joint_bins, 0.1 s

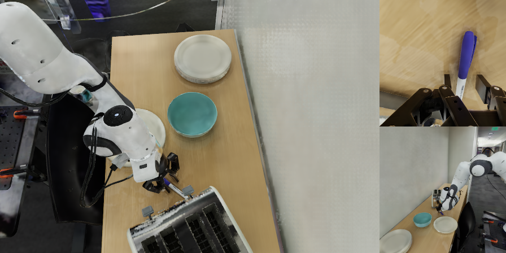R joints 8 54 -19 -111 14 182 26, 652 -170 17, 30 -26 -92, 66 75 0, 41. Camera 701 -424 926, 3 45 -89, 100 -6 0

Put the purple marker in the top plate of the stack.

128 128 128 128 128 128 128 117
